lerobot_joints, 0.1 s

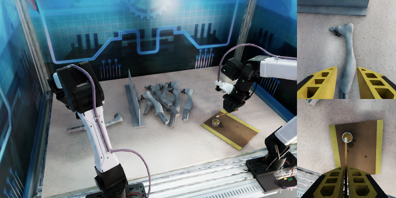R joints 23 71 54 -61 0 1, 218 -215 126, 19 8 -98, 39 -92 0, 3. L joints 21 114 84 -63 35 107, 369 346 87, 17 -54 -82, -99 -12 -12, 31. Camera -428 303 751, 77 -20 -60, -24 -97 1
{"right_j1.pos": 22.8, "right_j2.pos": 71.3, "right_j3.pos": 54.2, "right_j4.pos": -61.1, "right_j5.pos": 0.4, "right_j6.pos": 0.9, "right_grip.pos": 3, "left_j1.pos": 20.9, "left_j2.pos": 113.6, "left_j3.pos": 83.7, "left_j4.pos": -62.5, "left_j5.pos": 34.9, "left_j6.pos": 107.3, "left_grip.pos": 32}

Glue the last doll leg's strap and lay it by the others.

{"right_j1.pos": 22.8, "right_j2.pos": 71.3, "right_j3.pos": 54.2, "right_j4.pos": -61.1, "right_j5.pos": 0.4, "right_j6.pos": 0.9, "right_grip.pos": 0, "left_j1.pos": 21.4, "left_j2.pos": 115.1, "left_j3.pos": 84.0, "left_j4.pos": -62.4, "left_j5.pos": 38.1, "left_j6.pos": 108.0, "left_grip.pos": 32}
